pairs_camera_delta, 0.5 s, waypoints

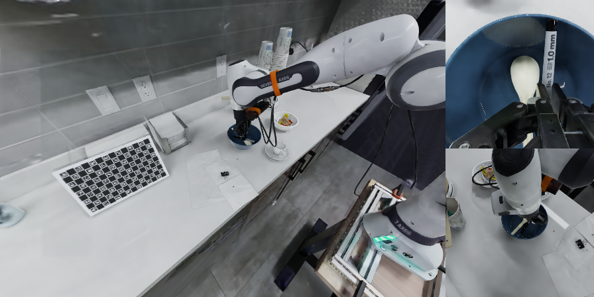R 111 -58 787, 17 78 61, -62 56 -54, 10. Camera 601, 1 -67 -74

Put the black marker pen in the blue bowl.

position x=-2 y=-3 z=+7 rotation rx=+1.4 ry=-0.3 rz=+0.3 grip=-9
